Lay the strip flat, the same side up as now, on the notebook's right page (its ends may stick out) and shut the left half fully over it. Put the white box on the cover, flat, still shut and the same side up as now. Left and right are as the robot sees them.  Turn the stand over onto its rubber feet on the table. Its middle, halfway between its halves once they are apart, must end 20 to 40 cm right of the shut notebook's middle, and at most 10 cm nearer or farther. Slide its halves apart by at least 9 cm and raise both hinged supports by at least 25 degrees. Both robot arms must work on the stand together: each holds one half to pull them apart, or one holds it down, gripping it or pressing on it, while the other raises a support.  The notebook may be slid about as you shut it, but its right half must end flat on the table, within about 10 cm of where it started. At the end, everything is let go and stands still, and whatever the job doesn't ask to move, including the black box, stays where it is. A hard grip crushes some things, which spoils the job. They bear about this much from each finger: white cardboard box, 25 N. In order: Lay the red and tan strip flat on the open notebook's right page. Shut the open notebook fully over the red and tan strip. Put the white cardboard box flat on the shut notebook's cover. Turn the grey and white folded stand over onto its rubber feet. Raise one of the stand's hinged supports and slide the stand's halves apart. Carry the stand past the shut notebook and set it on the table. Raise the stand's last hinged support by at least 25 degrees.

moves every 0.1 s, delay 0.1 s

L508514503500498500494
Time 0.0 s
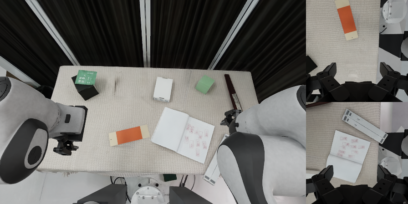C569 R565641271499600499494499400085e561558153 L440644273503600498499498400085e435558157

L517528506500496500494
L530549509500494501494
L541567511499492500500
L548579511498491500500
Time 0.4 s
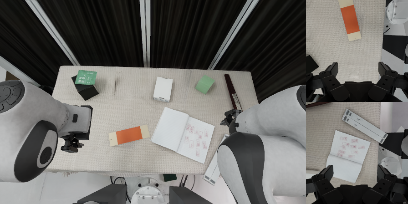C569 R565641271499600499494499400085e561558153 L444650276501600501502501400079e436556160

L550584512497490500500
L550584512497490499500
L550583513497490499500
L549581513497490499500
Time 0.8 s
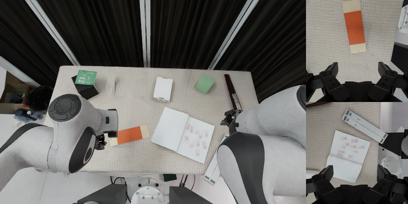C569 R565641271499600499494499400085e561558153 L457672280499600502511502401079e439551178

L549580513497490499500
L543569512497491499500
L537560513497492499500
L524539512498495500500
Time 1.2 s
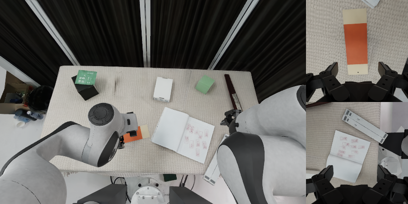C569 R565641271499600499494499400085e561558153 L470693283500600502521502402079e443550202

L513522509
L506509506
L502502504
hold
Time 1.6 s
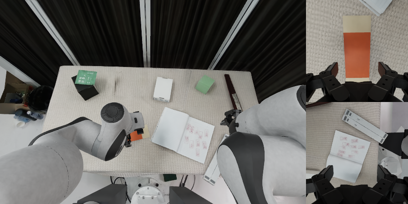C569 R565641271499600499494499400085e561558153 L475701285501600500524500403079e445553215

hold
hold
hold
hold
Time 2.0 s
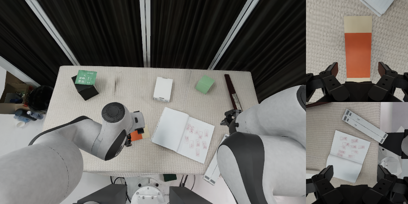C569 R565641271499600499494499400085e561558153 L475701285500600500524500403079e445553215

hold
L500512499
L500522499
L500522499
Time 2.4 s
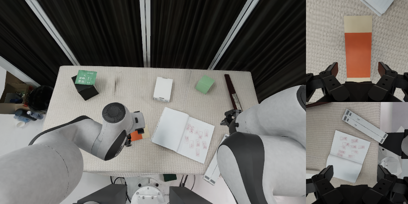C569 R565641271499600499494499400085e561558153 L475701285499600501524501403079e445553216

L500527499
L501527499
L501525500
L502522501
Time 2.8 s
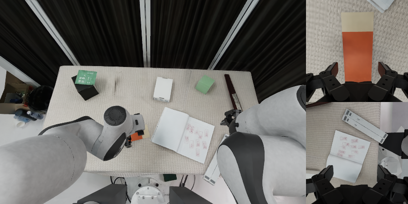C569 R565641271499600499494499400085e561558153 L474708285499600501524501403079e445555222

L503518502
L503515503
L503513503
L502512503
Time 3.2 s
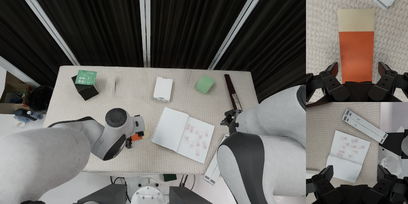C569 R565641271499600499494499400085e561558153 L474713284499600500524500403079e446558227

L502512503
L502512503
L502509503
L502507503
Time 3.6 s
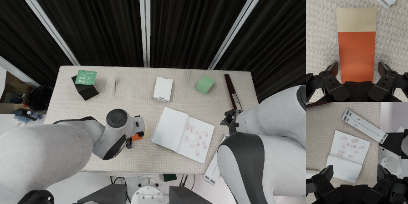C569 R565641271499600499494499400085e561558153 L475715285499600500524500403079e446559230

L501505503
L501503503
L501503502
L501503502
L501503502
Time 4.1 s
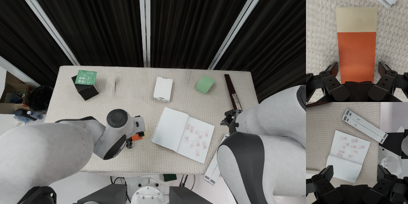C569 R565641271499600499494499400085e561558153 L475716285499600500524500403079e447559231

L501503502
L501503501
L501503501
L501503501
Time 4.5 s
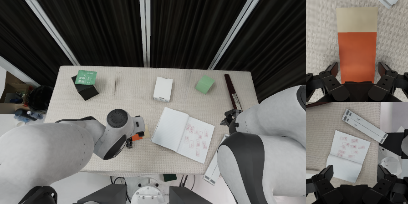C569 R565641271499600499494499400085e561558153 L475716285499600500524500403079e447560231

L501503501
L501503501
L501503501
L501501501500500499460
L501499501500500499460
L501499501500500499460
L500500500500500500460
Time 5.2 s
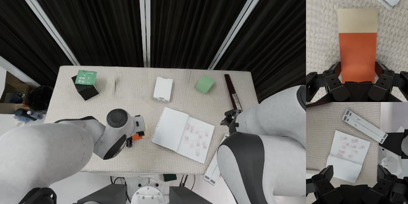C569 R565641271499600499494499400085e561558153 L475715286499600501524501403066e447559230

L500500500500500500460
L500500500500500500460
L500499500500500500460
hold
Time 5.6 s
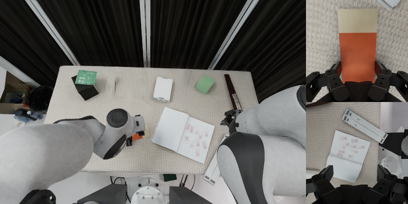C569 R565641271499600499494499400085e561558153 L475715286499600501524502403064e447559229

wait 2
L501485498
L502472497499500500490
L515469495498496500490
L526467493498492500490
R512507502500502501500 L547474491499485500490
R525514504501504503500 L564482489499479500490
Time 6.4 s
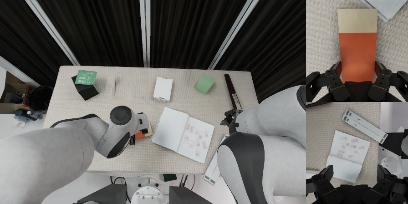C569 R565641271499600499494499400085e561558153 L480709287499600501529502404064e448557226

R544526507501507505500 L579490487498475499490
R558536509501508506500 L587495487497474499490
R567545510501508507500 L590499489497473500490
R571548511500509506500 L590503492497473500490
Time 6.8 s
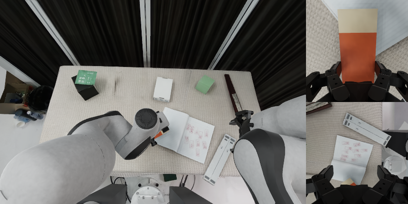C569 R576646273493600503486502401085e562557156 L503705284500600503551502414064e454558224

R572549512499509506500 L589504494497473500490
R571549512499509506500 L586505497497473501490
R571547514499509506500 L585505499497473501490
R571546516500509507500 L585504500498473501490
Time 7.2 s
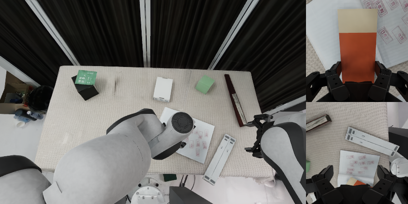C569 R597658275486599506476502403085e565553167 L531706280501600501574500433064e465563228

R569544517500509508500 L581503500498474501490
R568544517500509507500 L576502500498476502490
R561540516499508506500 L556508500498482502490
R553536515499507504500 L538513501498488501490
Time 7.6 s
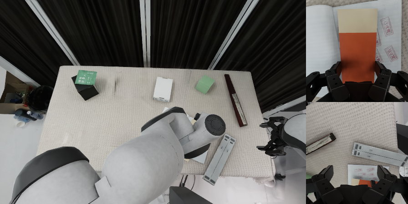C569 R616669277479597510466502406085e571550185 L556707279500600502589500454064e477571231

R535525513499504502500 L519517502498493501490
R520516510 L506518503497496501490
R508509508 L501510503498498500490
R503504506 L501502502
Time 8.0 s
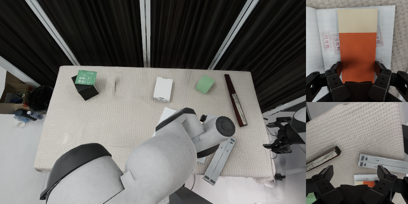C569 R627676279477597509462499408085e574551198 L562713280499600501592501461064e483577232

R501503505 L503495500
R501503504 L502495499
R501504503 L502495499
R502504502 L502495499
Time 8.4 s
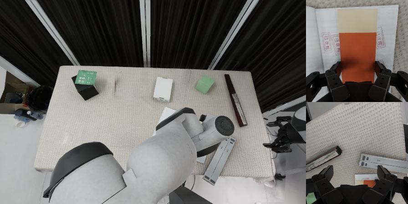C569 R627676280476597510462500408085e575551199 L562714280499600501592501461064e484578233

R502504501 L501496499
R502503501 L501496498
R501502501 L500497498
L500497498
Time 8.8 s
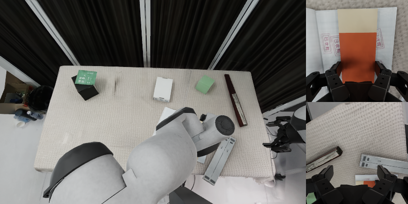C569 R627677281476597510462500408085e575551200 L563713280499600501592501461064e484578233

L499497498
L499498498
L499498498
L498498498
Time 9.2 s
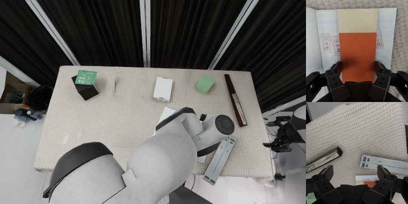C569 R627677281477597510462500408085e575551201 L563713280500600500593500462064e484578233

L498499498
L498500498
L498500498
L498500498
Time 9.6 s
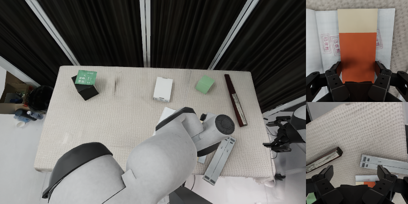C569 R627677281477597510462500408085e575551201 L563713280500600500592500461064e484578233

R499499500500500501460 L498500498499500501516
R499499500500500501460 L497500498499500501516
R499499500500500500460 L498500498500500501516
R499499499500500500475 L498500499500500501512
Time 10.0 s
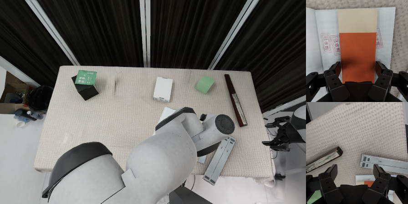C569 R627677281476597510462500408062e575551201 L563713280500600500592500461074e484578233

R499499499500500500491
hold
hold
hold
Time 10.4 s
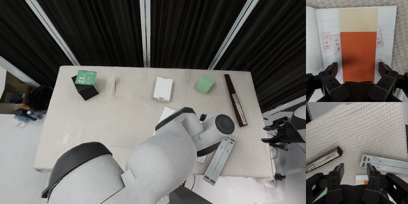C569 R627677281476597510462500408045e575551201 L563713280499600499592500461080e483577233

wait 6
L500488500
L500475500
R486505495 L490471500500504500500
R472510490 L480471499500508500500
R452519484 L459481497499517500500
R437524479 L441491497499523500500
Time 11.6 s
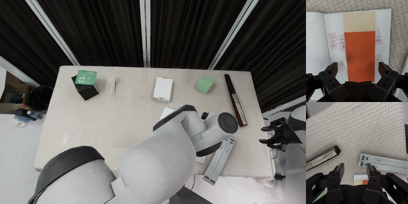C569 R624679280476597509463499407045e574551200 L560705280498600501590502456080e480573230

R426526475 L425497496499528500500
R422527473 L417499497499531499500
R422526473 L415498496500533498500
R423525473 L415496495500534498500
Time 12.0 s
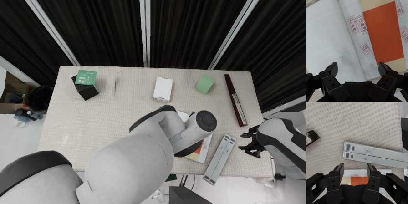C569 R600690272476597508464498407045e571550193 L536705280496600498571501429080e468565228

R425525475 L419495495501534498500
R426525476502503500500 L422494495501533498500
R435524479 L436496495501528498500
R444522482 L448497496502523498500
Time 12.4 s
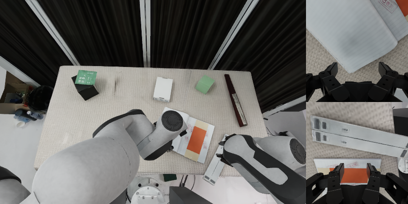C569 R580697265475597509464499407045e570550189 L513705279496600498546500411080e459559224

R464523488 L471506497502515498500
R481526494 L488515499502509498500
R497521498 L500514501502505498500
R508518500498499497500 L505511504502504498500
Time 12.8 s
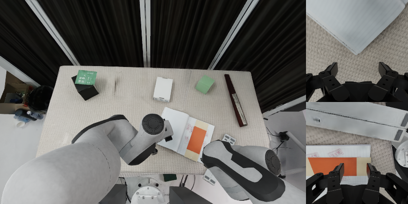C569 R566702261473596512461500408045e569550192 L501706276496600499533500406080e454556221

R512512503497500496500 L506508507502503499500
R512508505498500497500 L506506508502503499500
R510506505 L506506508502503499500
R509506504 L506506508502503499500
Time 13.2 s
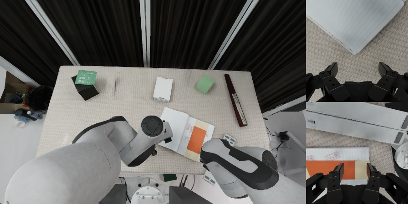C569 R567705261474596510462500408045e568550197 L501707276496600499531501405080e454557222

R508506503 L505506507
R505505502 L503505506
R503504501 L502503506
L502501505
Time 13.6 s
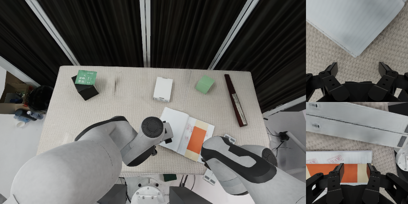C569 R569706261476597509462499408045e568550199 L502708277497600500529501404080e455557223

L502499504
R498499500 L501498501
R498498500
R498498500 L499499498
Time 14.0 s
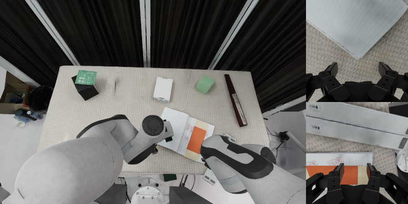C569 R569707262476597509462499407045e567551201 L503709278497600501529501404080e455558224

R498498500 L499499498
R498498500 L499499498
R499498500 L499499498
R499498500 L499499498
R499498500 L499499498
R499498500 L499499498
R499498500 L499499498
R499498500 L499499498499500500470
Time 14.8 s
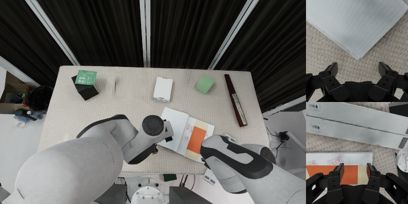C569 R569707262476597509462499407045e567551201 L503709278497600501530502404080e455558224

R499498500 L499499498499500500470
R499498500 L500499499500500500470
R499498500 L500498499500500500485
R499498499
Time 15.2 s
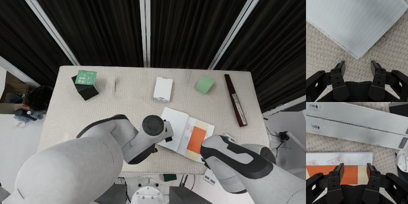C569 R569707262476597509462499407045e567551201 L502709278497600500530501404050e455558224

R499498499
R499499498
R499500498
R500500498
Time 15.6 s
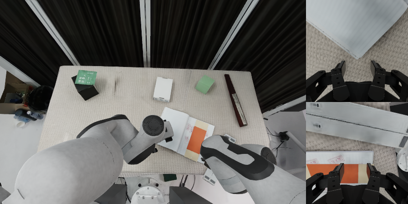C569 R568706262476597509462500407045e567550200 L502709278497600500529501404050e455558224

hold
hold
hold
L501504500500498499500
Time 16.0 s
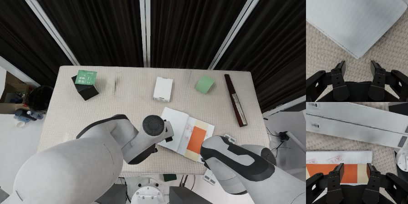C569 R568706261476597509462499407045e567550200 L502708278497600501529501404050e455558224

L503508500
R503504502 L503512500
R505508505500499500500 L503516500
R504512505 L503518500
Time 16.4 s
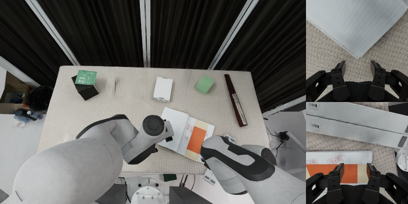C569 R568706261475596510462500408045e567550200 L502708278497600500531501405050e455558224

R504516505 L503520501
R503517505498498498500 L503518502
R503518504497497498500 L503516503
R503518504497497498500 L503515504
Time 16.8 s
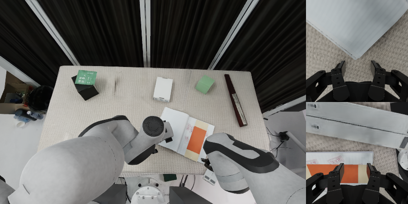C569 R569707262474596513461502408045e567551202 L502711277497600499531500405050e456559225

R503517505497498498500 L503514505
R502517505497498498500 L503513505
R501517505497498498500 L503513505
R500517505497498499500 L503512505
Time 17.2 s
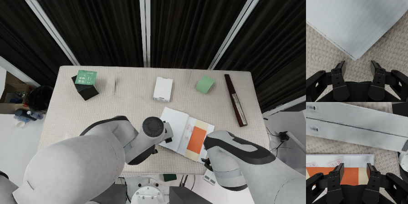C569 R569709262475596513461502408045e565551205 L502712277497600499531500405050e456559226

R500518504496498499500 L503511505
R499518504496497499500 L503510505
R499516504496497499500 L503510506
R498514505497497499500 L503510505
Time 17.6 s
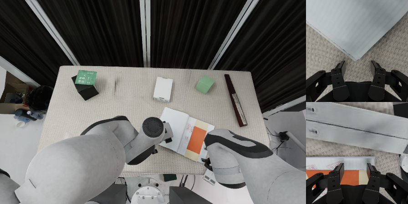C569 R570710261475596513461502408045e564552208 L502713277497600500531501405050e457560227

R497513505497498499500 L503508504
R497512505497498499500 L503504503
R497512504497498499500 L503502504
R498512502497498499500 L503502504
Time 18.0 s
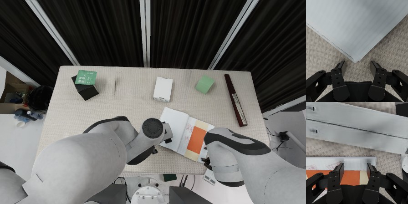C569 R569711263475596513462502408045e563552210 L502714277497600500531501405050e458560228

R501511499497498499500 L503502504
R503510496497499499500 L503502504
R504507495 L503502504
R500500500500500500500 L500500500
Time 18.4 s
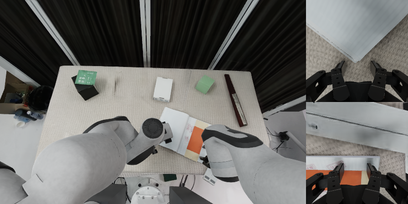C569 R569713264475596511463501407045e561553214 L502714277497600500531501405050e458560228

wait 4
R501501499 L501500501
R501501498 L502501502
R502502498 L502501503
R502502497499500499500 L503502504
R503503496 L504502505
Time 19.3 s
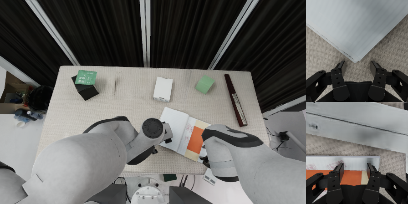C569 R569713264475596511463501407045e561553214 L502714277497600500531501405050e458560228

R504503496 L505503506
R504504495 L505503506
R505504494 L505503506
R505504494 L505503506
R505504494 L505503506
R505505494 L505503506
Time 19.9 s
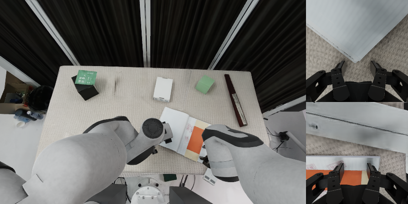C569 R569713264475596511463501407045e561553214 L502714277497600501531501405050e458560228

R505504494 L505503506
R505504494 L505503506
R505504494 L505503506
R505504494 L505503506
R505504494 L505503506
R505504494 L505503506
R505504494 L505503506
R505504494 L505503506
R505504494 L505503506
R505504494 L505503506
R505504494 L504502503
R505504494 L503501501
R505504494 L504500499
R505504494 L506500497
R505504494 L509500496
R505504494 L511500495
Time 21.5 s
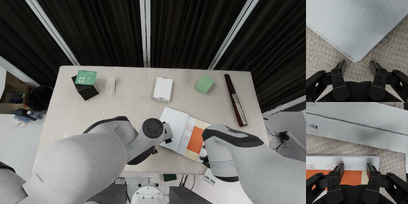C569 R569713264475596511463501407045e561553214 L503714277497600501531501405050e458560228

R505504494 L513500494
R505504494 L514501494
R505504494 L512500495
R505504494 L512499495
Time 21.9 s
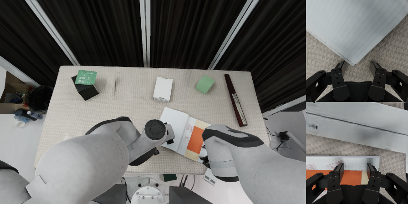C569 R569713264475596511463501407045e561553214 L504714276497600501531502405050e458561228

R505504494 L512497495
R505504494 L512496495
R505504494 L512492495499500497500
R505504494 L511489495498500495500
R505504494 L512483495497500493500
R505504494 L512477495497501492500
